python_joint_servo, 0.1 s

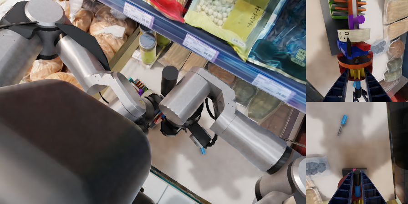R joints -73 -46 69 -112 -75 89 95, 302 -71 136, -1 0 -100, -97 22 1, 15. L joints -78 35 -84 -127 42 87 -100, 312 -4 134, 43 -9 -90, 88 -21 44, 31. Camera 112 -112 886, 28 18 -94, 54 -84 0
right.servo_j([-1.267, -0.810, 1.199, -1.957, -1.302, 1.547, 1.664])
right.gripper.move(0.015)
left.servo_j([-1.366, 0.605, -1.458, -2.223, 0.728, 1.527, -1.741])
left.gripper.move(0.031)

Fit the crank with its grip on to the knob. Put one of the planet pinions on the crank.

right.servo_j([-1.267, -0.811, 1.199, -1.958, -1.302, 1.547, 1.664])
right.gripper.move(0.000)
left.servo_j([-1.394, 0.615, -1.420, -2.285, 0.775, 1.580, -1.767])
left.gripper.move(0.029)
